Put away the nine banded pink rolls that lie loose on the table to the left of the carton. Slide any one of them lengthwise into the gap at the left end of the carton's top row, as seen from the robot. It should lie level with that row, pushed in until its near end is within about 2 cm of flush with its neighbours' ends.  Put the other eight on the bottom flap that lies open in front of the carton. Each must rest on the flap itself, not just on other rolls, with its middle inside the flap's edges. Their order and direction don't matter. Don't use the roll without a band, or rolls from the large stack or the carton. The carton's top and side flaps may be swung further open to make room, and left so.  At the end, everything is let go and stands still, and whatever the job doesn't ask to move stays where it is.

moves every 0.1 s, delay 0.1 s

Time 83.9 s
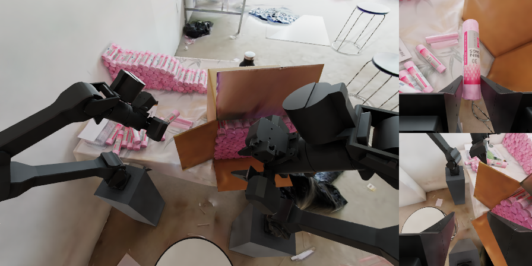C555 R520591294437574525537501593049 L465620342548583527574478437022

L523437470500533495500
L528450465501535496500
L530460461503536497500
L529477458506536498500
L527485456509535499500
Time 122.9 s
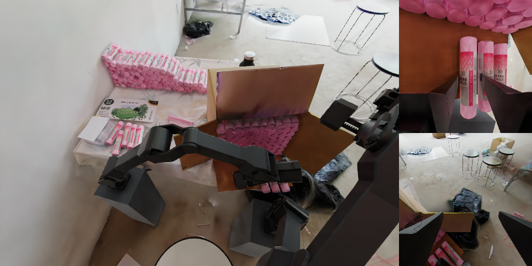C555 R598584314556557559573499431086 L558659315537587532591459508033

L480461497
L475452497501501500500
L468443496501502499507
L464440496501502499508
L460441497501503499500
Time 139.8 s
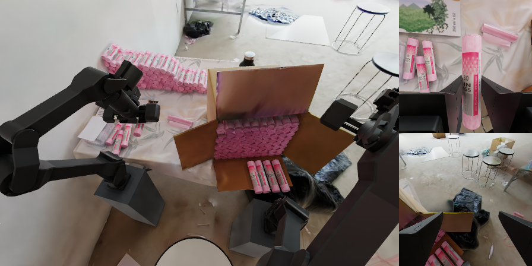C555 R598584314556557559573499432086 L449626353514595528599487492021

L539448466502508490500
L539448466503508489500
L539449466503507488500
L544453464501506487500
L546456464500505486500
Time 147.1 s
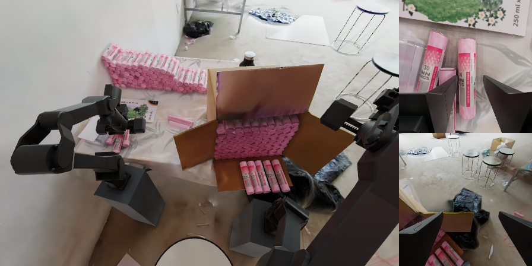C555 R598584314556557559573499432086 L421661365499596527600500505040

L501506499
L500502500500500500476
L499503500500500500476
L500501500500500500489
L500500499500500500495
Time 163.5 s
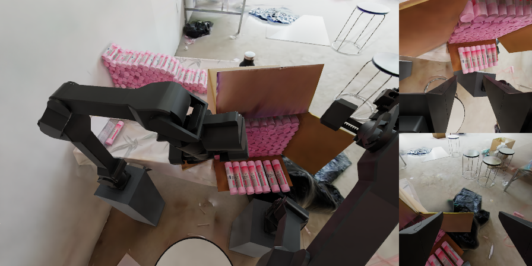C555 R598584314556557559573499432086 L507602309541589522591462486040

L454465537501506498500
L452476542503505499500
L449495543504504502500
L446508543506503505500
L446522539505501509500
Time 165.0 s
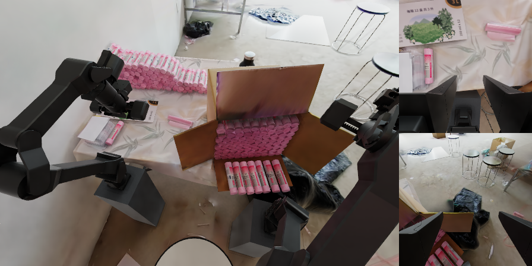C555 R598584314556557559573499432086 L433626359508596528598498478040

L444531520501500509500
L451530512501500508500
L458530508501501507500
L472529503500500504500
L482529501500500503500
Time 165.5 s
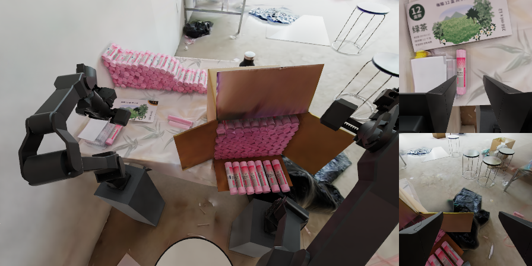C555 R598584314556557559573499432086 L409643367496595530597512477040

L493518499
L498507499
hold
hold
hold
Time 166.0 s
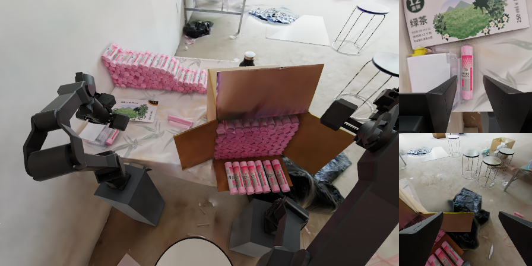C555 R598584314556557559573499432086 L407647367495595530597513477040

L499510500500500501500
L499520501500500503500
L499529503501500504500
L499533502501499505500
L499530501500500503500
L500524500
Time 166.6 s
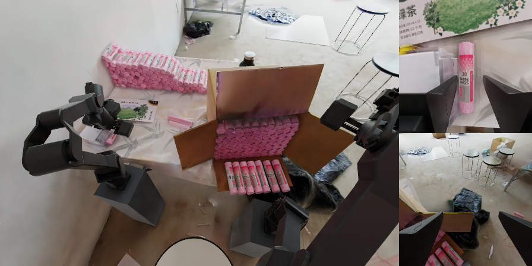C555 R598584314556557559573499432086 L406660367489594531596519478040

L500513500
L500500500
L500500500
L500498501
hold
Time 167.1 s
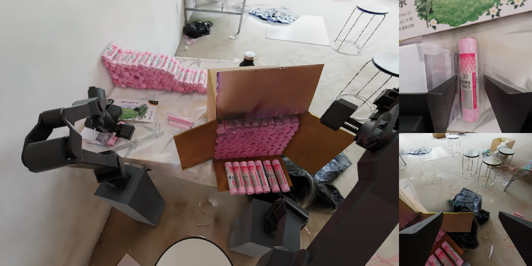C555 R598584314556557559573499432086 L407662367489595531596518478040

hold
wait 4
L504499499499499498500
L508499498499498496500
L508500499499498495500
L506503500500499495500
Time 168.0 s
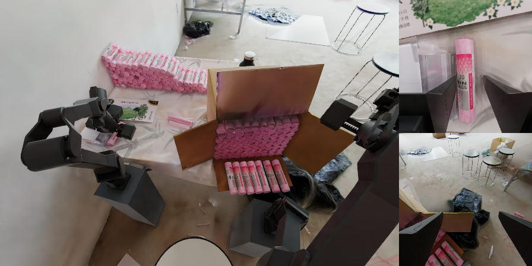C555 R598584314556557559573499432086 L409662366492595529597514479040

L503505500
L501506499
L500504500500500500477
L500502501500500501477
L500500501500500501489
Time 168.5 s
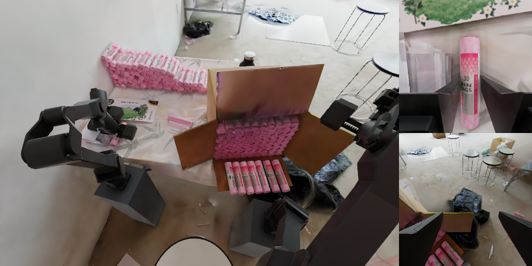C555 R598584314556557559573499432086 L410664366495595529597512479025

L500499500500500500495
L501489499500500500495
L501478500500500500495
L501466501500500500505
L500461501
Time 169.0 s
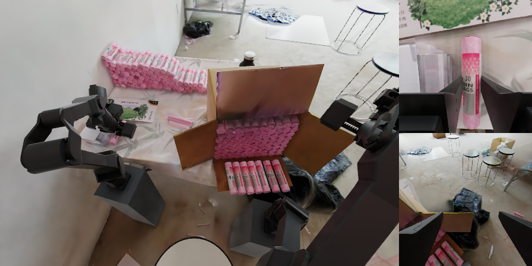C555 R598584314556557559573499432086 L410658366495596529597512479022

L500474501
L500491501
hold
hold
hold
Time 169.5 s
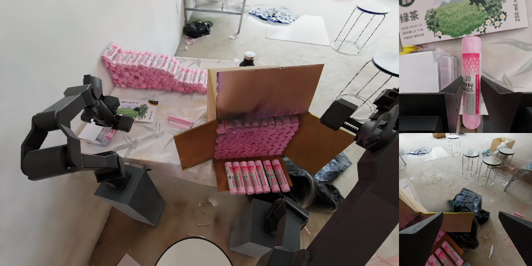C555 R598584314556557559573499432086 L410650366495596529597512479022

hold
L512485497501501497500
L525472493501501495500
L541464485500501492500
L551463479500502489500
L555462471499503488500
L553461467499503488500
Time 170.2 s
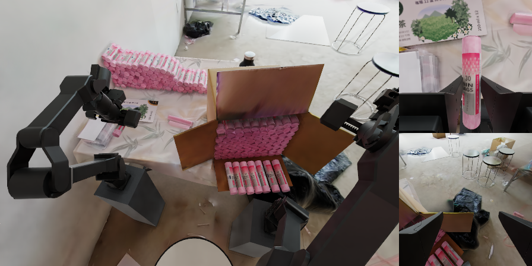C555 R598584314556557559573499432086 L430634358509595529597498476022

L552458466500503488500
L550456466500503488500
L547453467500504488500
L546452468500504487500
L547453467499504486500
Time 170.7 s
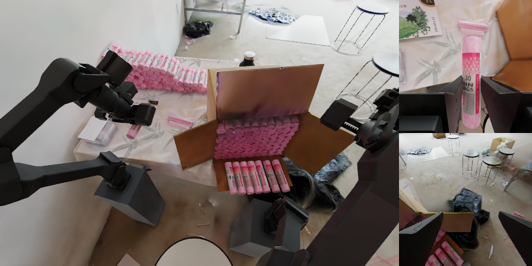C555 R598584314556557559573499432086 L452614343527592527594481471022

L548454465497504486500
L549460461494504487500
L550465457492505488500
L551477453492503492500
L552486451492502495500
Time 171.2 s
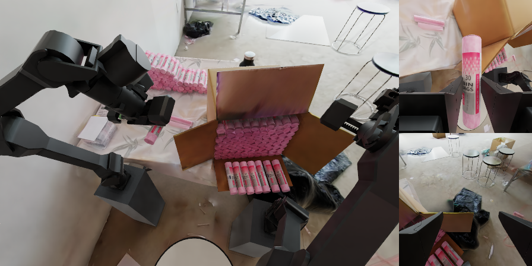C555 R598584314556557559573499432086 L476594324547586517585460467022

L555505454493499499500
L555519459495496500500
L552538471497492502500
L548549481499489501500
L539560496500485502500
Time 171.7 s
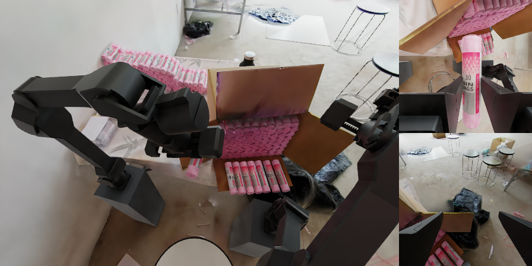C555 R598584314556557559573499432086 L504606304546587514588457479022

L533565504501484501500
L523569513502484501500
L518569517502485501500
L511564518502487500500
L508562518502488500500
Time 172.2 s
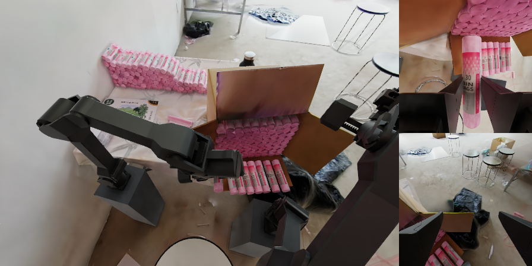C555 R598584314556557559573499432086 L515636308540588527591459499022

L509551512501493500500
L512543508501496500500
L514531505
L514523503
L508512501
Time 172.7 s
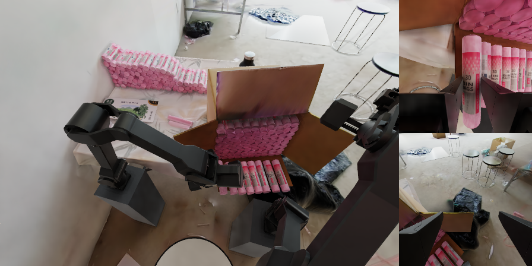C555 R598584314556557559573499432086 L520658313537587533591459507022

L503503500
hold
hold
hold
L501498500500500500514
L501497500500500500513
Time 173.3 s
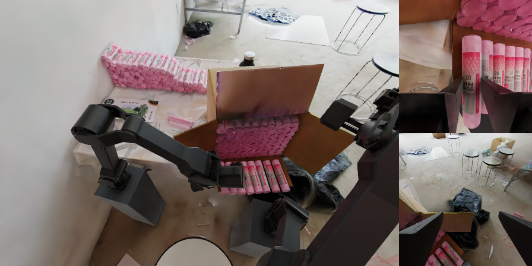C555 R598584314556557559573499432086 L521660313537587533591459507026

L496493500499500500509
L493489500
L494477497500500501540
L497468495499500502540
L506459493498501502538
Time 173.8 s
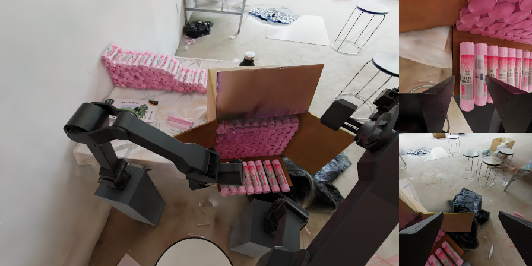C555 R598584314556557559573499432086 L520653312536588532591460507059

L513458491498501503517
L516457490498501504500
L516458490498501505500
L517456490497500504500
L517457490497501504500
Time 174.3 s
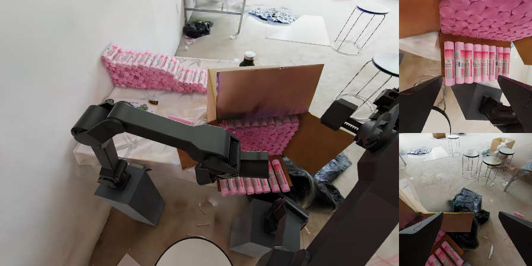C555 R598584314556557559573499432086 L528630307530591528594466507086

L510475494498501502500
L502492498
L500502500
hold
hold
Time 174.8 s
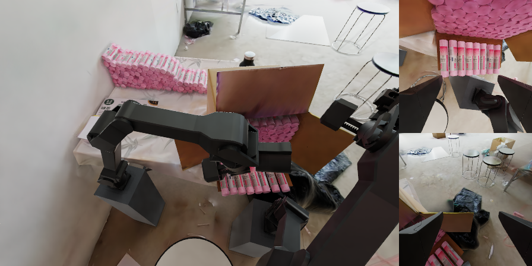C555 R598584314556557559573499432086 L530623306529592526594468508086

hold
hold
hold
hold
hold
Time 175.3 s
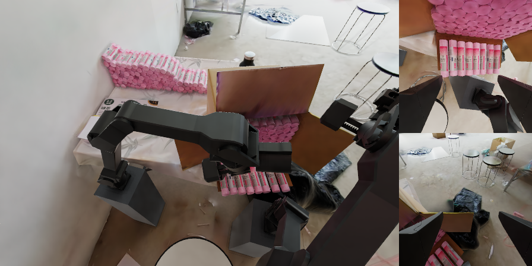C555 R598584314556557559573499432086 L530623306529592526594468508086

hold
hold
hold
hold
hold
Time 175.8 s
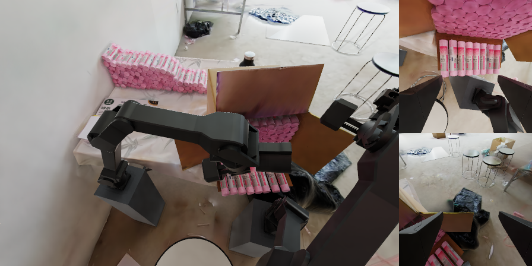C555 R598584314556557559573499432086 L530623306529592526595468508086

done
